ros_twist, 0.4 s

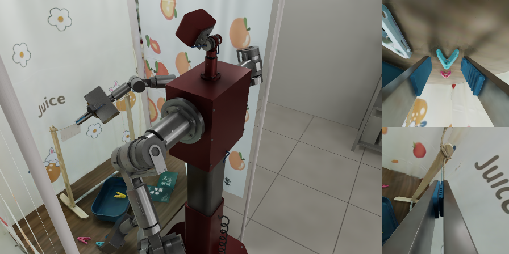R 549 171 438, 42 80 -44, 81 -10 58, 1. L 270 368 27, 58 20 -79, -32 95 0, 46. Camera -437 756 1142, 46 -68 -58, -83 -56 0

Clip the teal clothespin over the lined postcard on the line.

right_twist: {linear: {x: 0.000, y: 0.000, z: 0.000}, angular: {x: 0.00, y: 0.00, z: 0.00}}
right_gripper: {position: 0.000}
left_twist: {linear: {x: 0.010, y: 0.002, z: -0.018}, angular: {x: 0.00, y: 0.00, z: -0.02}}
left_gripper: {position: 0.011}
